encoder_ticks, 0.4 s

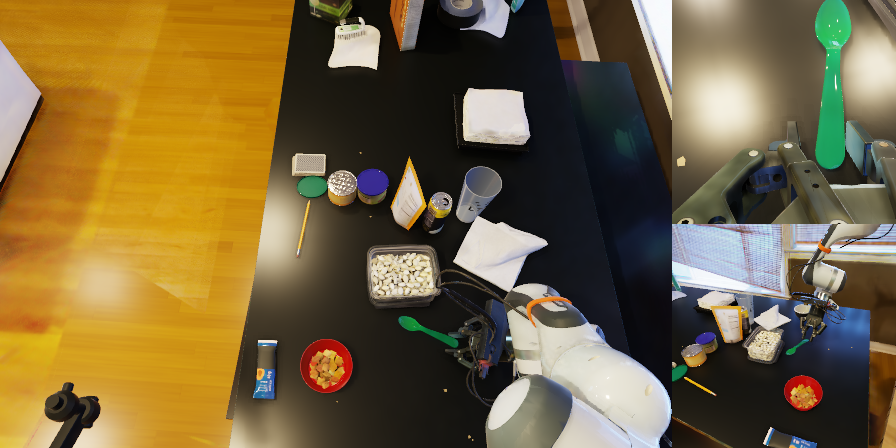R joints -30 42 8 -116 43 131 33, 498 -69 25, -2 65 -76, 100 -2 -3, 39. Camera 183 132 1138, 44 13 -89, 29 -96 0
1710,2525,2140,726,2532,3534,2425,39

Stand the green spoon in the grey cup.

1712,2539,2140,735,2549,3550,2399,0
